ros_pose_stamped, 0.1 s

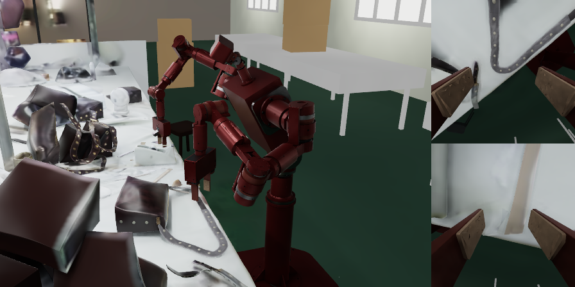R 457 -582 62, 0 0 -100, 26 -97 0, 51. L 489 355 214, 0 0 -100, -70 -71 0, 74. Base. Head -22 60. Camera 821 1575 853, -28 -90 -34, -95 30 0
right_pose: {position: {x: 0.4571, y: -0.5819, z: 0.0617}, orientation: {x: 0.991, y: 0.132, z: -0.002, w: 0.001}}
right_gripper: {position: 0.0505}
left_pose: {position: {x: 0.4890, y: 0.3552, z: 0.2142}, orientation: {x: 0.925, y: -0.380, z: -0.002, w: 0.001}}
left_gripper: {position: 0.0739}
base: {forward: 0.0000, left: 0.0000, turn_left: 0.000}
head: {pan: -0.381, tilt: 1.049}

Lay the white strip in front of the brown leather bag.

right_pose: {position: {x: 0.4760, y: -0.6097, z: 0.0829}, orientation: {x: 0.982, y: 0.187, z: 0.000, w: -0.002}}
right_gripper: {position: 0.0495}
left_pose: {position: {x: 0.4892, y: 0.3550, z: 0.2143}, orientation: {x: 0.925, y: -0.380, z: -0.001, w: 0.001}}
base: {forward: -0.0001, left: 0.0000, turn_left: -0.001}
head: {pan: -0.380, tilt: 1.049}
